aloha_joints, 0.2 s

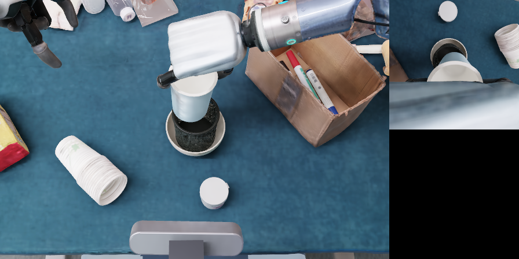R joints 81 -66 0 -68 -137 64 30, 368 5 243, -3 6 -100, -29 95 7, 74, tips -17 84 130, -31 148 144, -34 76 91, -46 75 79, -60 76 58. L joints -75 -25 1 -114 41 10 -21, 403 212 283, -23 -63 -74, 97 -7 -24, 84, tips 6 77 132, 18 154 138, 25 79 87, 42 76 78, 55 79 64. Camera -7 -5 859, 42 1 -91, 4 -100 1
[-1.317, -0.441, 0.026, -1.983, 0.707, 0.169, -0.365, 0.82, 0.006, 0.077, 0.132, 0.018, 0.154, 0.138, 0.025, 0.079, 0.087, 0.042, 0.076, 0.078, 0.055, 0.079, 0.064, 1.414, -1.143, 0.004, -1.181, -2.398, 1.111, 0.529, 0.72, -0.017, 0.084, 0.130, -0.031, 0.148, 0.144, -0.034, 0.076, 0.091, -0.046, 0.075, 0.079, -0.060, 0.076, 0.058]

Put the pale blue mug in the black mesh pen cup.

[-1.317, -0.441, 0.026, -1.983, 0.707, 0.169, -0.365, 0.89, 0.006, 0.078, 0.132, 0.018, 0.154, 0.138, 0.025, 0.079, 0.087, 0.042, 0.076, 0.078, 0.055, 0.079, 0.064, 1.440, -1.138, -0.013, -1.190, -2.421, 1.091, 0.529, 0.28, -0.017, 0.084, 0.130, -0.031, 0.148, 0.144, -0.034, 0.076, 0.091, -0.046, 0.075, 0.079, -0.060, 0.076, 0.058]
